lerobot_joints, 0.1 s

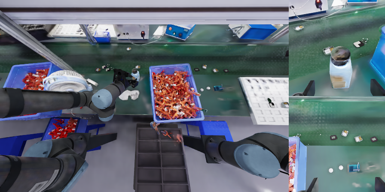R joints -72 -53 -112 -78 81 15, 371 -537 437, 49 -1 -87, 1 -100 2, 88. L joints -119 -109 -135 29 99 -5, 462 110 150, 78 -25 -58, -33 -94 -4, 88. Camera 117 2 648, 37 1 -93, 2 -100 -1
{"right_j1.pos": -71.8, "right_j2.pos": -52.7, "right_j3.pos": -111.6, "right_j4.pos": -77.7, "right_j5.pos": 80.8, "right_j6.pos": 14.7, "right_grip.pos": 100, "left_j1.pos": -119.4, "left_j2.pos": -109.4, "left_j3.pos": -135.3, "left_j4.pos": 28.6, "left_j5.pos": 99.3, "left_j6.pos": -4.7, "left_grip.pos": 100}

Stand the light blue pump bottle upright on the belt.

{"right_j1.pos": -71.8, "right_j2.pos": -52.7, "right_j3.pos": -111.6, "right_j4.pos": -77.7, "right_j5.pos": 80.8, "right_j6.pos": 14.7, "right_grip.pos": 100, "left_j1.pos": -119.4, "left_j2.pos": -112.6, "left_j3.pos": -134.0, "left_j4.pos": 30.6, "left_j5.pos": 99.5, "left_j6.pos": -5.4, "left_grip.pos": 100}
